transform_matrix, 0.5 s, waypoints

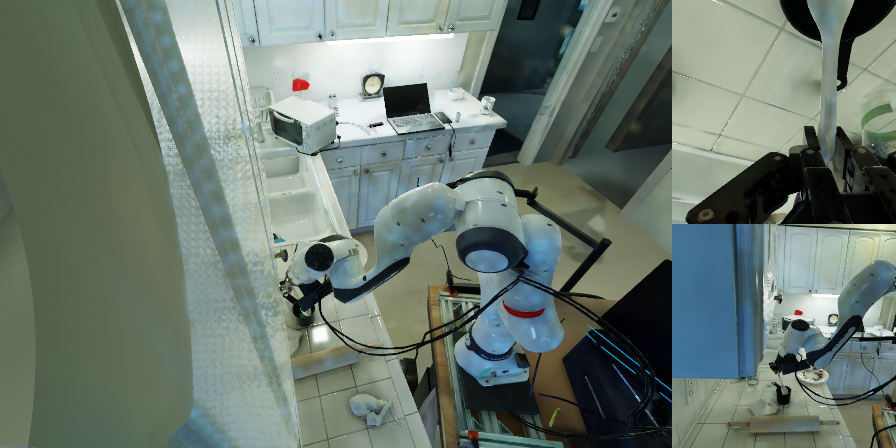R 633 -138 126, 38 -38 -84, 69 72 -2, 12. Camera 419 492 1012, 6 -72 -69, -100 -9 0
matrix: -0.618 0.689 0.378 0.633 0.575 0.725 -0.379 -0.138 -0.535 -0.017 -0.845 0.126; gripper: 0.012

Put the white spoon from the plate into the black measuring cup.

matrix: -0.614 0.682 0.398 0.642 0.570 0.731 -0.374 -0.139 -0.546 -0.003 -0.838 0.108; gripper: 0.000
